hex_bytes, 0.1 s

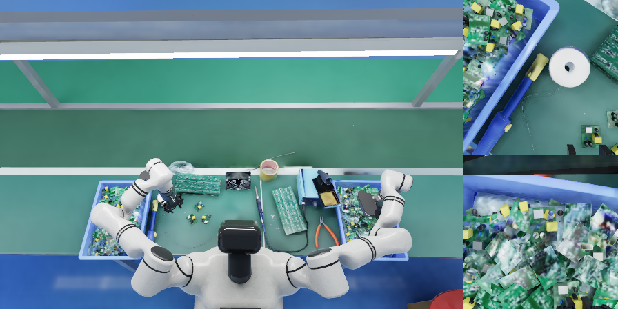R 597 1192 445, 15 99 3, -17 -1 99, 14. L -253 1136 446, 0 100 0, 82 0 57, 33. Camera 1279, -1 85 53, 100 1 0

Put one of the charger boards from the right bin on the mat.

8068037B4800800800FFF800800800800800800727
